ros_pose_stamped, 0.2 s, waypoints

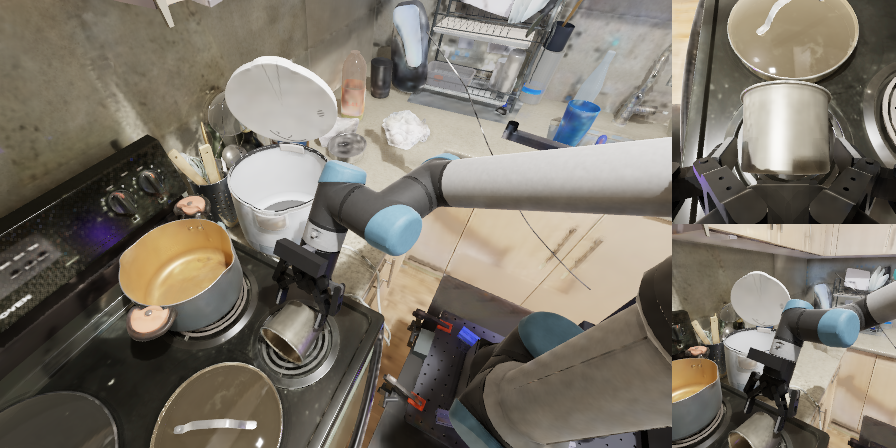R 423 128 299, 4 56 -83, 100 -8 -1, 85. Camera 222 343 885, 32 -58 -75, -88 -48 0
pose: {position: {x: 0.4232, y: 0.1276, z: 0.2995}, orientation: {x: -0.703, y: -0.649, z: -0.212, w: 0.200}}
gripper: {position: 0.0849}

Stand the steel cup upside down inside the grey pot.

pose: {position: {x: 0.4239, y: 0.1245, z: 0.3011}, orientation: {x: -0.681, y: -0.629, z: -0.275, w: 0.256}}
gripper: {position: 0.0850}
